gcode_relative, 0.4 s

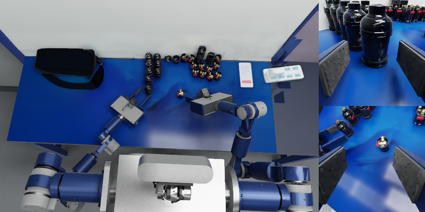R 403 -107 180, 43 48 -77, 42 -86 -30, 54. L 466 122 29, 79 -57 -21, -59 -81 1, 56. Camera 1 37 1297, 30 0 -95, 5 -100 1

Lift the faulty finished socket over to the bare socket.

T2 G91 G1 X4.9 Y-4.8 Z-1.8 A0.0 B0.0 C0.0 S54.3
